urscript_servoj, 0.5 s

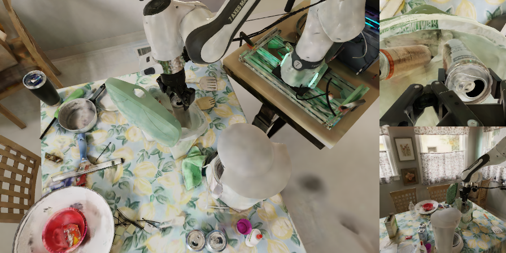R joints -39 13 21 -122 8 132 -36, 536 -143 257, 1 20 -98, -22 95 20, 55. Camera 808 215 962, -30 -34 -89, -76 65 1
servoj([-0.6817, 0.2300, 0.3618, -2.1267, 0.1419, 2.2981, -0.6308])
rq_move(95)

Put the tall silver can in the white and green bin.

servoj([-0.6315, 0.3758, 0.3401, -2.1370, 0.0696, 2.4602, -0.5753])
rq_move(99)
